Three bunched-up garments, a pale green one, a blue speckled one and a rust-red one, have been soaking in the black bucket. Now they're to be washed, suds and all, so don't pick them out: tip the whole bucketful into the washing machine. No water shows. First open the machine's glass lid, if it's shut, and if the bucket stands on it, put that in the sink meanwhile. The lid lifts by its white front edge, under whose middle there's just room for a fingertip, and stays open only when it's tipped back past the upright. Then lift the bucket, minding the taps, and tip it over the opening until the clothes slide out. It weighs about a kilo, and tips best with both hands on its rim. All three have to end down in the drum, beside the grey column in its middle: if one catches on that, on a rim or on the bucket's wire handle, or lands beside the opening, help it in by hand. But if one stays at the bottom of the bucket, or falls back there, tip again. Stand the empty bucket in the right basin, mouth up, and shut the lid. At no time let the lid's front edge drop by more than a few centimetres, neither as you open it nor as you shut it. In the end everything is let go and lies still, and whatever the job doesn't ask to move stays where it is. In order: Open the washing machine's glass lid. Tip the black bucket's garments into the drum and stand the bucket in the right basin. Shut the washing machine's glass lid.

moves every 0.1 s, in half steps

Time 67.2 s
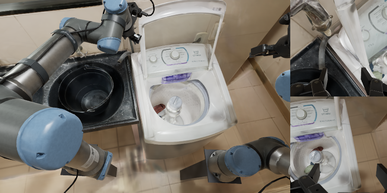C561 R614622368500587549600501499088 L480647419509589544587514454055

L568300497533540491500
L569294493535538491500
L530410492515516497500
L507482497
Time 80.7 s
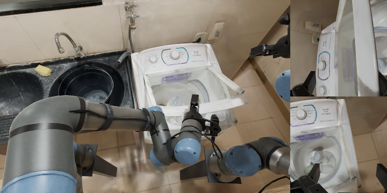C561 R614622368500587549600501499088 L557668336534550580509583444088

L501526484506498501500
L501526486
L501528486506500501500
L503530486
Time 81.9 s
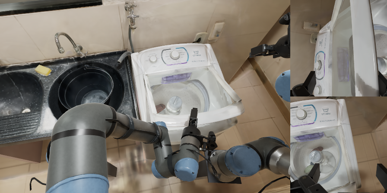C561 R614622368500587549600501499088 L559683328534543584508587452088

L502530490506500501500
L500532490
L502528490504498501500
L502528490506500499500
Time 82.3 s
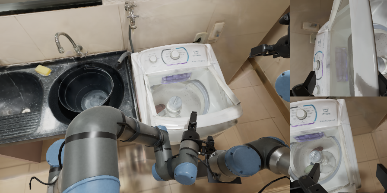C561 R614622368500587549600501499088 L559689326533541585508589454088

L502528490506500499500
L502528492506500499500
L502528492
L502530492504500501500
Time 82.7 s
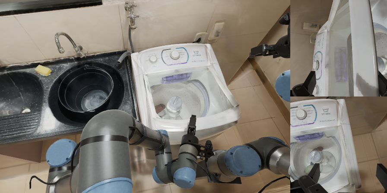C561 R614622368500587549600501499088 L559695325533538586507590457088

L501530494504500501500
L501530494506500501500
L501530494506500501500
L502530492
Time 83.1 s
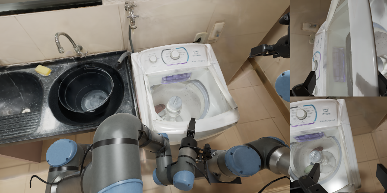C561 R614622368500587549600501499088 L560701323533536587506591460088

L502528492504500499500
L501528494506500499500
L501528496506500499500
L501530496506498501500
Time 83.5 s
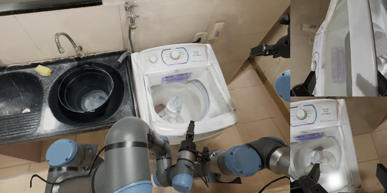C561 R614622368500587549600501499088 L560706322533533588506593463088

L501530496
L501532496504500501500
L501532496504500501500
L501532496506500501500
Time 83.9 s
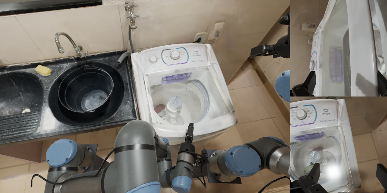C561 R614622368500587549600501499088 L560712321532532589506593465088

L501528496
L501528496504500499500
L500528498504500499500
L500532498506500499500
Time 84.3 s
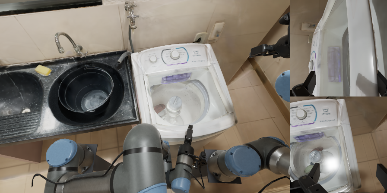C561 R614622368500587549600501499088 L560718321532529590506594468088

L500532500
L500532500506500501500
L500530500
L500532498506500501500
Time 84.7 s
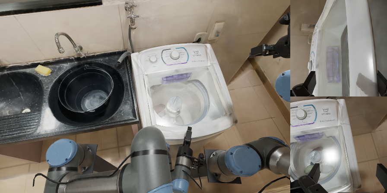C561 R614622368500587549600501499088 L560723321532526591505595471088

L500528498
L500528498506500501500
L500526498
L501526496
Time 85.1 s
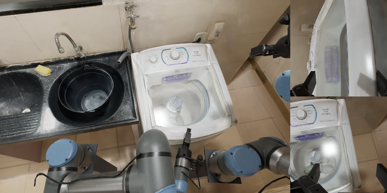C561 R614622368500587549600501499088 L560729321532524592504596473088

L499524496504500499500
L499522496
L498520498
L501514496
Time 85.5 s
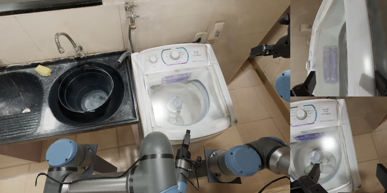C561 R614622368500587549600501499088 L560733320532522592505597475088

L502510492
L503504486
L501500484
L503496478
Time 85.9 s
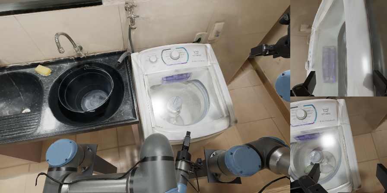C561 R614622368500587549600501499088 L560733318532522592505597475088

L506494475
L500492471
L495490476
L491490477
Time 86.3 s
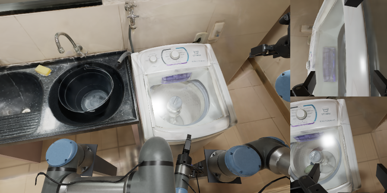C561 R614622368500587549600501499088 L560732313532522592505597475088

L493492486
L492486488
L492476492
L492468490
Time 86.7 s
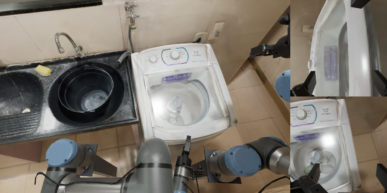C561 R614622368500587549600501499087 L559729311532522592505597475088

L492468492
L490470492
L490470492
L492476492
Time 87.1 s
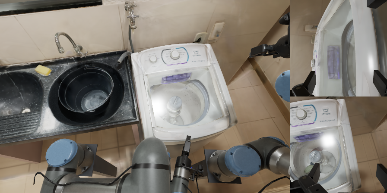C561 R614622368500587549600501499087 L557724310532522592505597475088

L497486495
L498496500
hold
hold
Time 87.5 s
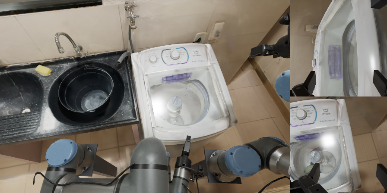C561 R614622368500587549600501499087 L557723309532522592505597475088

hold
hold
hold
hold
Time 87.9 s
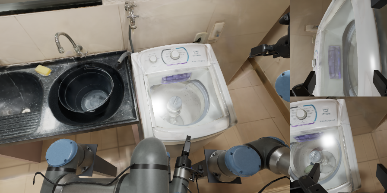C561 R614622368500587549600501499087 L557723309532522592505597475088

hold
hold
hold
hold
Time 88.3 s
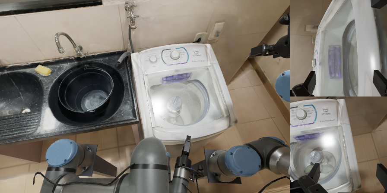C561 R614622368500587549600501499087 L557723309532522592505597475088

hold
hold
hold
hold
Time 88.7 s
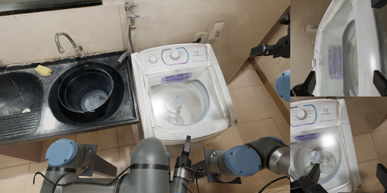C561 R614622368500587549600501499087 L557723309532522592505597475088

done
